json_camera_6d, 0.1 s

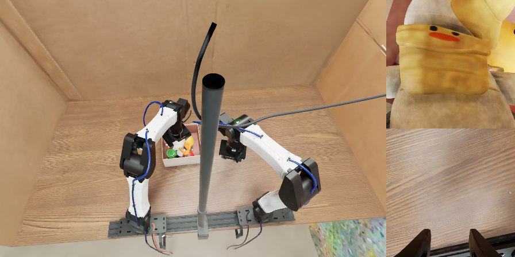R 158 126 889, 2 56 83, 98 17 -14, 32. L -72 68 991, 1 58 82, 81 -48 33, 68. Camera 988, -2 -55 -83
{"right": {"position": [0.158, 0.126, 0.889], "rotation": [0.218, -0.814, 0.539, 0.976, 0.171, -0.136], "gripper": 0.032}, "left": {"position": [-0.072, 0.068, 0.991], "rotation": [-0.582, -0.660, 0.475, 0.813, -0.478, 0.332], "gripper": 0.068}}

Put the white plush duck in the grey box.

{"right": {"position": [0.157, 0.126, 0.889], "rotation": [0.217, -0.814, 0.538, 0.976, 0.172, -0.134], "gripper": 0.033}, "left": {"position": [-0.073, 0.078, 1.005], "rotation": [-0.589, -0.659, 0.468, 0.808, -0.487, 0.330], "gripper": 0.028}}
